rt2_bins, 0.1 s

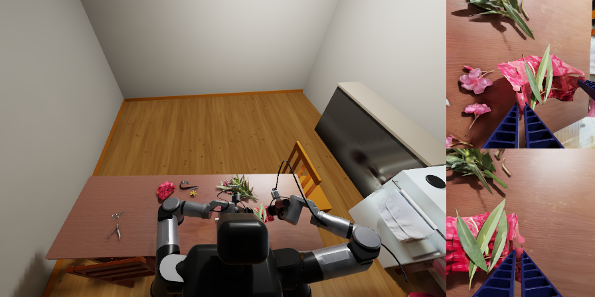R 338 -288 126, 43 7 -90, 12 -99 -2, 9. L 318 -140 125, 36 -50 -79, 2 -84 54, 9. Camera -91 50 1168, 67 -4 -74, -4 -100 2

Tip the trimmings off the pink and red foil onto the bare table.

0 127 119 123 128 128 128 255 128 119 123 128 128 128 255
